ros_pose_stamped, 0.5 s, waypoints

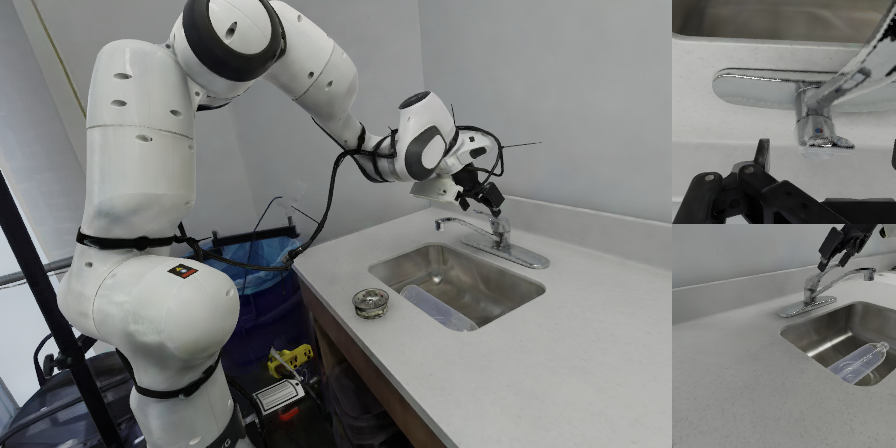R 716 105 134, 53 -1 -85, 1 100 0, 88. Camera 69 -427 430, 40 86 -32, 87 -47 -17
pose: {position: {x: 0.7157, y: 0.1045, z: 0.1337}, orientation: {x: 0.005, y: 0.962, z: -0.002, w: 0.274}}
gripper: {position: 0.0876}

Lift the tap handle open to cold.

pose: {position: {x: 0.7158, y: 0.1033, z: 0.1354}, orientation: {x: 0.004, y: 0.961, z: -0.004, w: 0.275}}
gripper: {position: 0.0838}
